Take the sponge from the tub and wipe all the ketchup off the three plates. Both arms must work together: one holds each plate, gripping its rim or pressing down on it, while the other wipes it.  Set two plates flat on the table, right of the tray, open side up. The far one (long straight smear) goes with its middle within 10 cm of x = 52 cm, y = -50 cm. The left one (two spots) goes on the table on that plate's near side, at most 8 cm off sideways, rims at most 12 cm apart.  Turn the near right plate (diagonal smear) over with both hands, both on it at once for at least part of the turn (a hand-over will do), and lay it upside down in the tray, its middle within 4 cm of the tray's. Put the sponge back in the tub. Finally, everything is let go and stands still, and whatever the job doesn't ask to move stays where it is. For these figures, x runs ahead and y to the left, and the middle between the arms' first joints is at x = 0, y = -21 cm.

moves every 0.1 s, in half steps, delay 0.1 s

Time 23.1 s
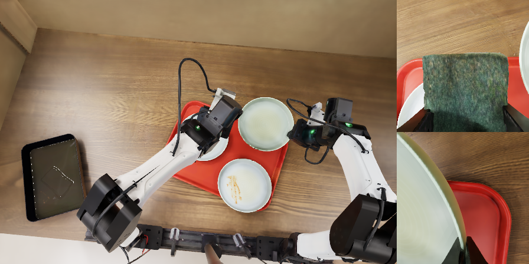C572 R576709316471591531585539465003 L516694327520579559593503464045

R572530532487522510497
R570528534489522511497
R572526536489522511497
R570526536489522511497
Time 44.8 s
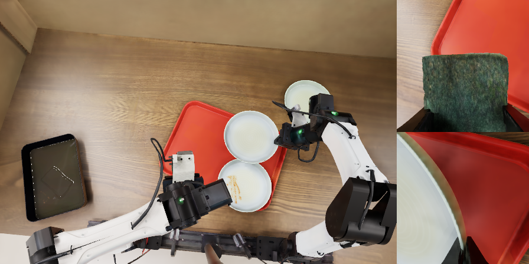C572 R566713309460591508590540483003 L488690277489586549599508509044

R575508465498500504497
R575508465498500504497
R575510469500500504497
R576510473502500502497
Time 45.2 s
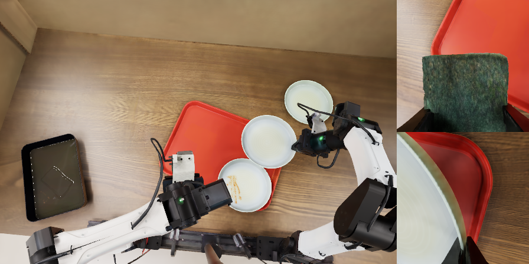C572 R580712304460591509589541479003 L488690277489586549599508509044

R576510475500500502497
R578510479500500502497
R583514483500500502497
R584518480498500502497
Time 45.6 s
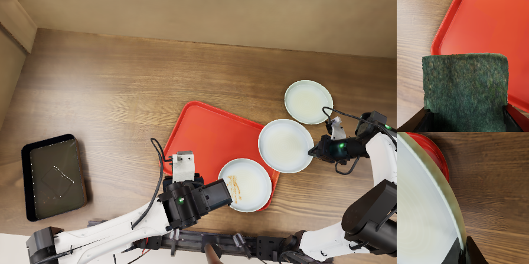C572 R593712299460591512588542476003 L488690277489586549599508509044

R584518479498500502497
R584518477498500502497
R584518477498500500497
R586520476498500500497
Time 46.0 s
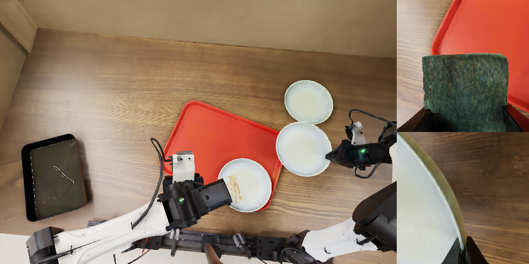C572 R607712296459590514586544473003 L488690277489586549599508509044

R584522475496500500497
R580536475
R574546476496500500497
R548544481
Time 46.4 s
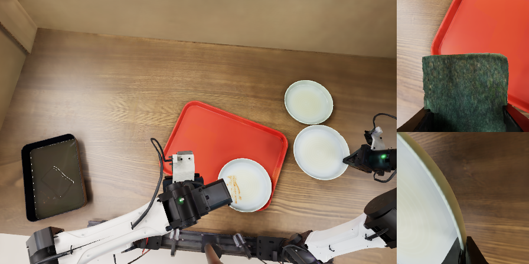C572 R621713293460590516585543471003 L488690277489586549599508509044

R528552485494498503497
R519556492494496503497
R517562494
R517558492
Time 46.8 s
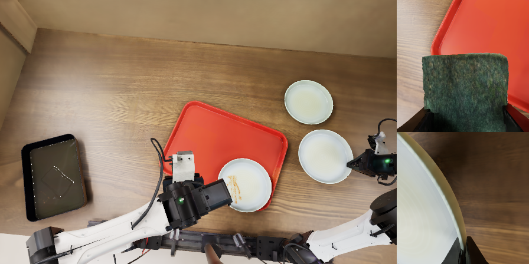C572 R625719291458590515585544471003 L488690277489586549599508509044

R513550490
R507546491
R501544492
R497546488494500505497
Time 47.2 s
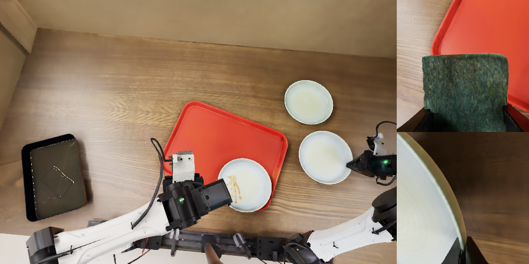C572 R628723292460590515586543472003 L488690277489586549599508509044

R494544487492502505497
R490546483491502507497
R488550483491502507497
R488548481491502507497
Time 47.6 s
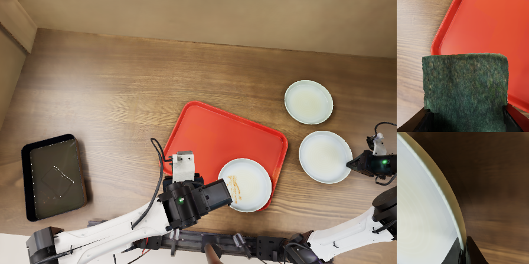C572 R629725292461591517587542473003 L488690277489586549599508509044

R488542481491502509497
R488536481491502509497
R490534483491502507497
R490534485491500507497
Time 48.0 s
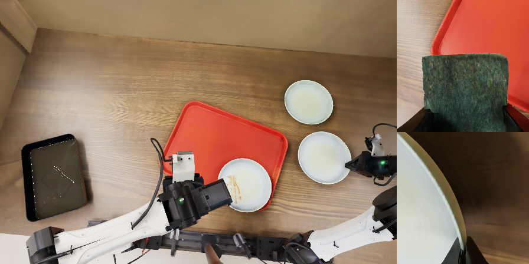C572 R628726292461590516586543473003 L488690277489586549599508509044

R490534485491500507497
R490528485492500505497
R495516491
R500504496
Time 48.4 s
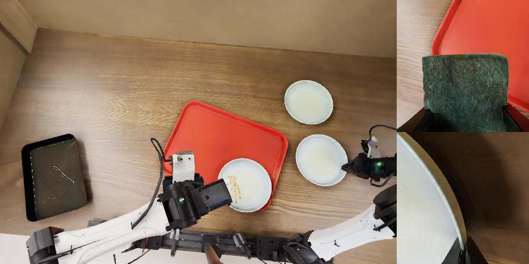C572 R627730290458590513585544471003 L488690277489586549599508509044

hold
hold
hold
hold
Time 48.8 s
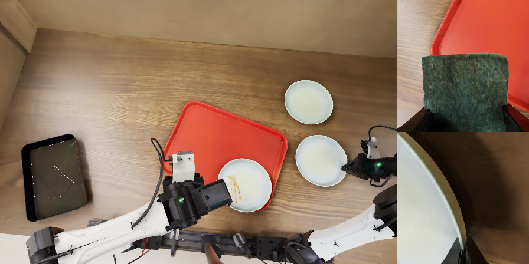C572 R627730290458590513585544471003 L488690277489586549599508509044

hold
R500500500500502502525
R500500500500502502525
R500500500500500500517
hold
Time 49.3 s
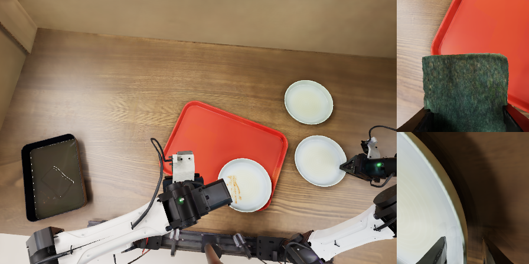C572 R627730290458590513585544471027 L488690277489586549599508509044

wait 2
R502490502
R504480500
R510456499
R518432500
R521410504505498493500
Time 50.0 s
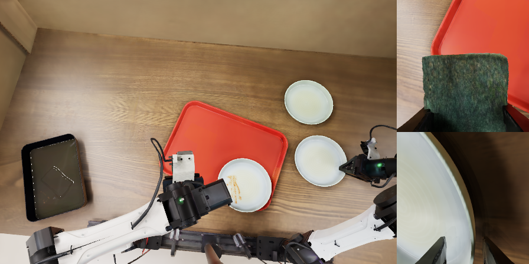C572 R626728289455589511584546470027 L488690277489586549599508509044

R515398504507494491500
R509400505509490489500
R485420508509484487500
R454444505507476487500
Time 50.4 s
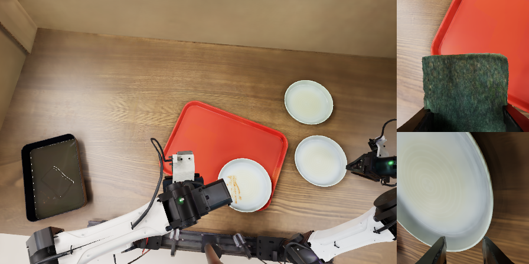C572 R626718288453588510583547470027 L488690277489586549599508509044

R430458500503472492500
R411470498501468494500
R411476496501470494500
R415480495501470494500
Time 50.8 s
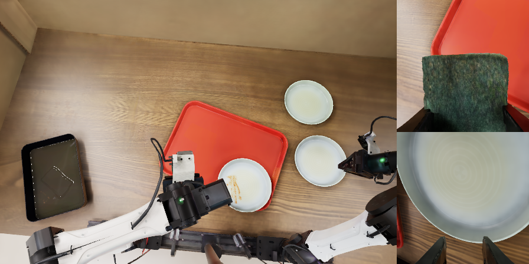C572 R615713288453588504586547480027 L488690277489586549599508509044

R417482495503470494500
R417484497503470494500
R417486495503472494500
R417488497503472494500 L522518496498498500490
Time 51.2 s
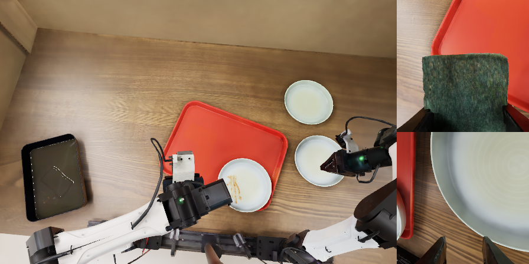C572 R600713287453588496588547493027 L488690277489586549599508509044

R417490495501474494500 L545536493498496500490
R417492495501476494500 L561548489498494500490
R417496495502476496500 L569548490500490496490
R415498495502478496500 L572544492501488494490
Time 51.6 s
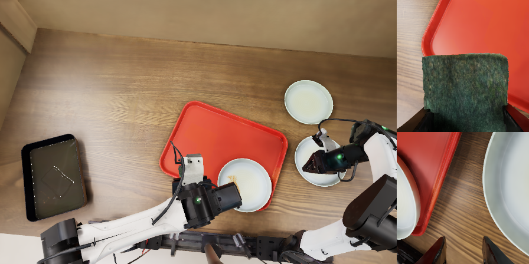C572 R586714286454588488588547507027 L494696276485587547599512509044

R415498495502478496500 L574542494501488492490
R419496497502480498500 L568540492501488492490
R432494500502484500500 L559534491501490494490
R442494500502488500500 L551528492501492494490
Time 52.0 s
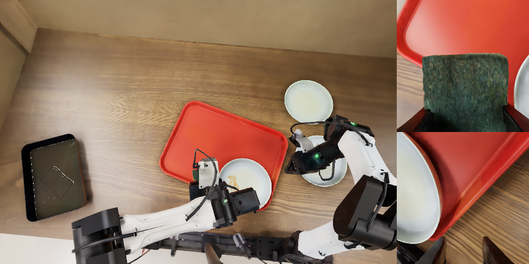C572 R573715285457588480587546518027 L504704275483587547598513513044

R462492500504494500500 L538516496501494494490
R466492500504496500500 L532514496501494494490
R470492499504496500500 L532512496501494494490
R466492500504494500500 L534514496501496494490
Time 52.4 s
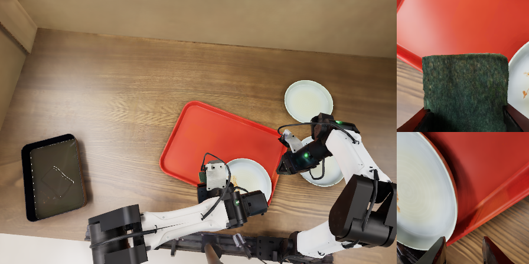C572 R567717285459588477586546522027 L509708274482587546598512515044

R470490499504494502500 L530514497501496494490
R474490501504496502500 L528510497501496494490
R474490501504496502500 L526510495502496496490
R474492501504496502500 L526510495
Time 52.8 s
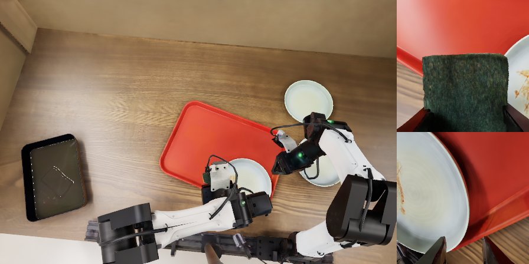C572 R563717285459588475585546525027 L511710274482587546598512517044

R474494499504494502500 L526510497
R480492500 L522508498
R486492500 L518504498
R490492499 L514502496
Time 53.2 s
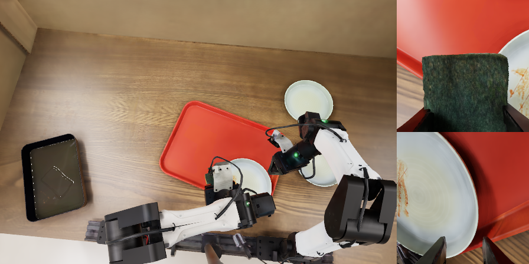C572 R561717285460588475584546527027 L513712274481587546598512517044

R490492499 L514500498
R490490499 L514500498
R492490501 L514500498
R494490501 L510502499
R496492500 L506502499
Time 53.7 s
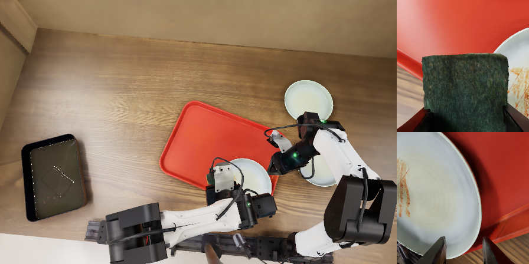C572 R560717285460588475584547528027 L515712274482587546598511518044

R496494500
hold
hold
hold
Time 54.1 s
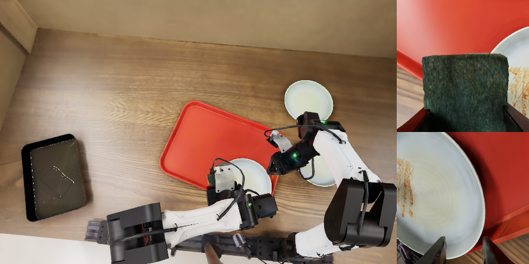C572 R559716285459588476584546528027 L515712274483587546598510518044

hold
R508520501 L529502505
R512538501 L557502510498500500490
R516546498496500500500 L566504513
R509544491492500501500 L547518507
R505542487492500501500 L528530501
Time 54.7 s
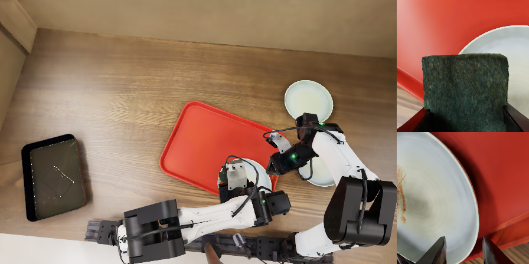C572 R559720285460589477584546529027 L525712276484587547598508518044

R502536486492500501500 L518536498
R501532488492500501500 L516532498
R501528490492500501500 L514524500
R501524490494500501500 L512518501
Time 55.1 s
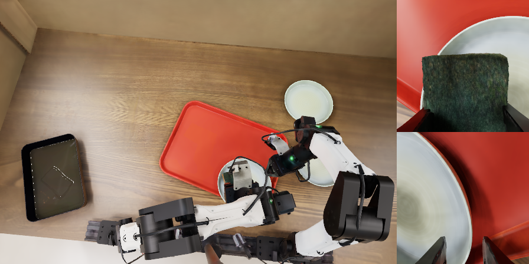C572 R559724284459589477584546529027 L529718276483587546598510518044

R501522490494500501500 L510516499
R497524488492500501500 L506510499
R495526489492500501500 L502506498
R491528489492500501500
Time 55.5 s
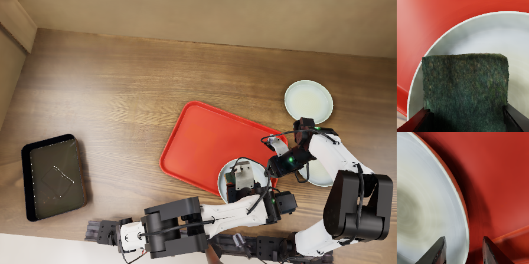C572 R559725284460589478584546529027 L530720276482587546598510518044

R492524487492500501500
R495518489492500501500
R499514490492502501500
R499514492494500501500
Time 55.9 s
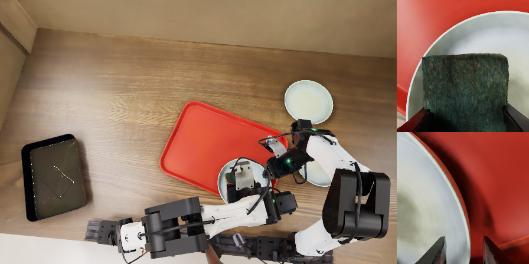C572 R558727283460589477584546529027 L530720276483587546598510518044

R499514492494500501500
R499514492494500501500
R499510494494500501500
R500506496
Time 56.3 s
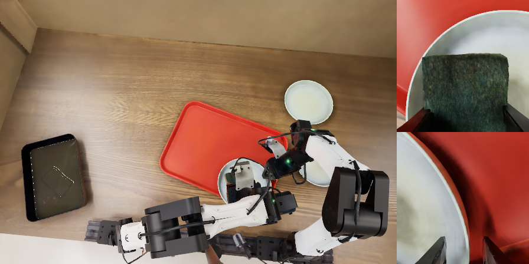C572 R558728283459588476584546528027 L530720276482587546598510518044

hold
hold
hold
R500500502500500500472
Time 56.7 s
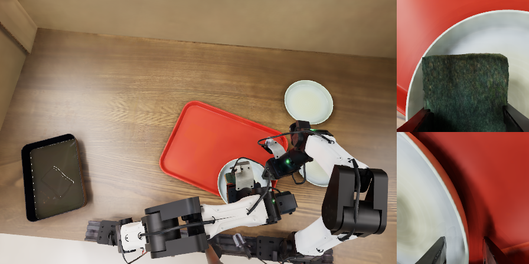C572 R558729282459588475584547527027 L530720276482587546598510518044

R500500502500500500472
R500500502500500500491
hold
hold
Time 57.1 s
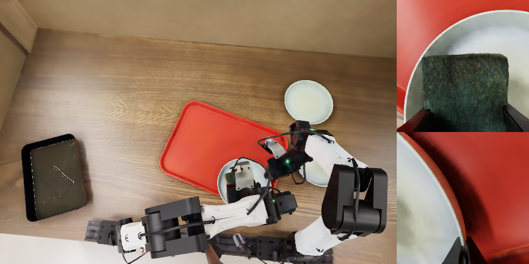C572 R558729283459588475584547527003 L530720276482587546598510518044

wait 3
R500498504 L499522506
L499544512
L493554509
R500498504 L476554501497500510490
R500498504 L468542522497500510490
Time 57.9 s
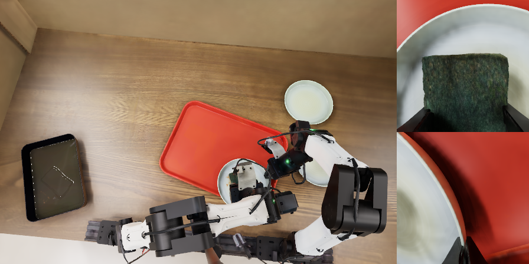C572 R558729282459588475584547527003 L534725276486588546598506518044

R500498504 L469530548497500508490
L474522551497500510490
L474522541497502512490
L491518505497504510490
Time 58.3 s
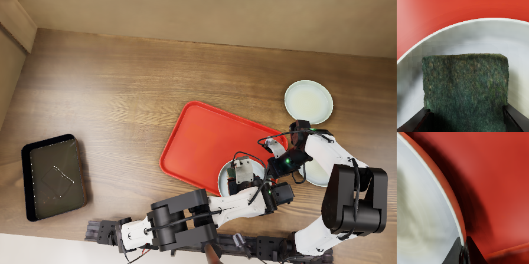C572 R559729283460588475584546528003 L533728282485588546598506520044

L502512482499504508490
L505508457499502508490
L509506435
L504506427
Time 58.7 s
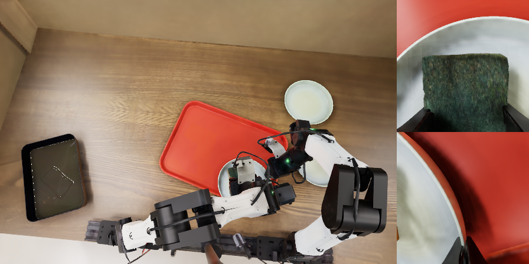C572 R559729283460588475584546528003 L534728280484587547598508518044

L494508432
L480512462
L472514483494498503490
L463516514494498505490
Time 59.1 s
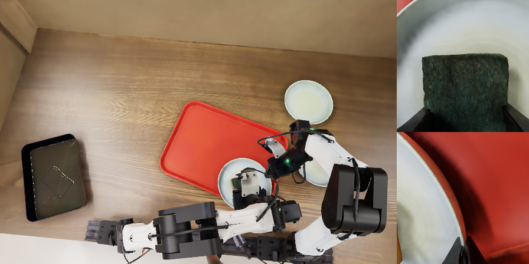C572 R559729283460588475584546528003 L536727272485586548598508517044

L454518537493498507490
L454518555493500509490
L454520572495500511490
R498500496 L460520559495502511490
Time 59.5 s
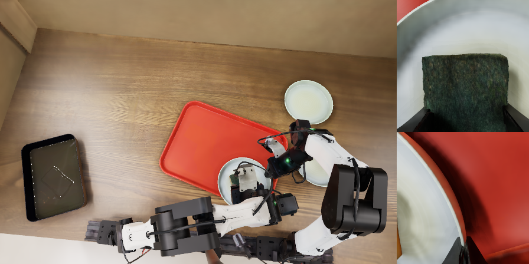C572 R559729283460588476584546528003 L535728277486587547598505519044

R498500496 L470518540497504512490
R498500496 L482516502497504512490
L493514477497504510490
L499510454497502508490
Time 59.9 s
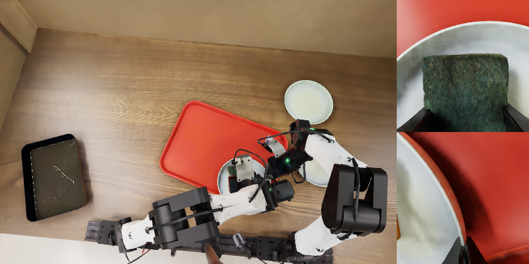C572 R558729284459588476584546527003 L534728283485587546598506519044

L504506431497502506490
L500508426
L494512432
L480514462496496504490
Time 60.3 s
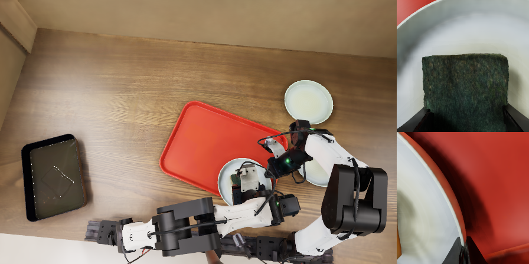C572 R559729283460588475584546529003 L536727275485587548598508517044

L472514483494496505490
L463518514494496505490
L456520537494498505490
L454486535493500509490
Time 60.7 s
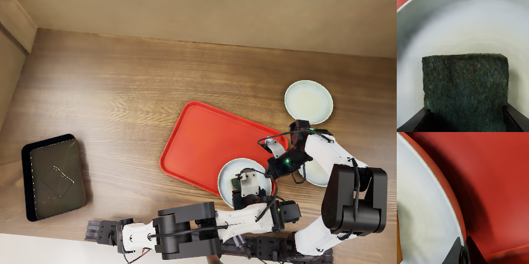C572 R558729283460588475584546528003 L536727273486587548598506517044

L455454527493500511490
R502498496 L466432518497502508490
R506500495 L461422510498498500490
R510504499501496494497 L453418513501494492490
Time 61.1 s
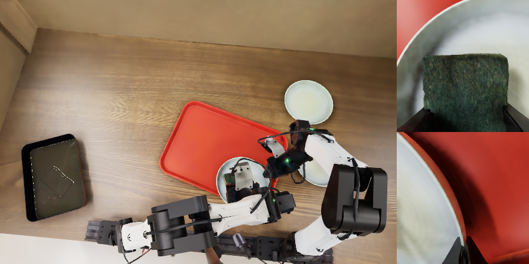C572 R557728283457587475583549526003 L529724276479587545597514518044

R510504499501496494497 L437420513503492492490
R510504499501496494497 L417432511504490498490
R510504499501496494497 L408444508502488502490
R508504499 L408448508502486500490
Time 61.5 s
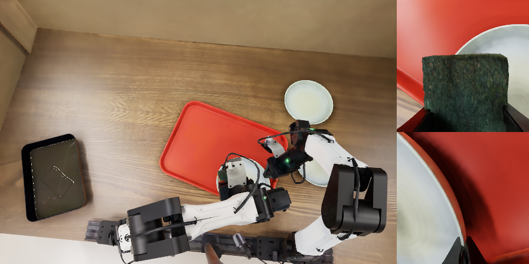C572 R557729283458587475583548527003 L522712277481587545597510521044

R506478499 L396438510504484500490
R502452500 L384428509506484499490
R501410508 L376424510506482499490
R501380526512500501497 L376424510508482497490
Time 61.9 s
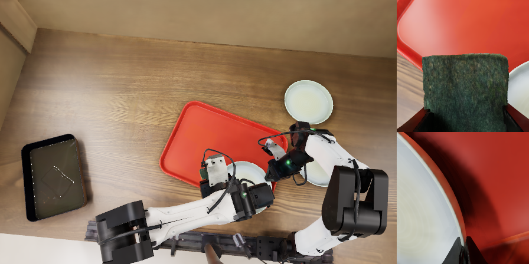C572 R558725279459586469584549525003 L507702277478587544595510528044

R502408536518502500497 L398442509506484499490
R502452532516502500497 L422460509506488501490
R500482518508502501497 L442478506504492504490
R500488514 L448484504504494504490
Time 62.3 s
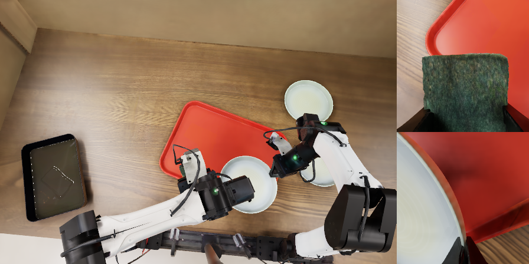C572 R558713281460587473584547527003 L495692278477587543593508535044

R500488514 L452486503502494504490
R500488514 L454486503502494504490
R500490514 L458490503502496504490
R499492510 L460490502504496504490
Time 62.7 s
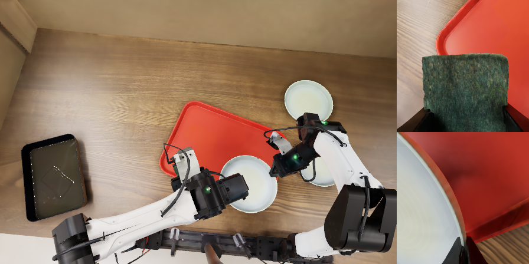C572 R558713282460588474584547527003 L491690278475587543592507538044

R499494506 L460490502502496504490
R498496502 L460492502503496506490
R496496502 L464494504503498506490
R498498502 L470496503
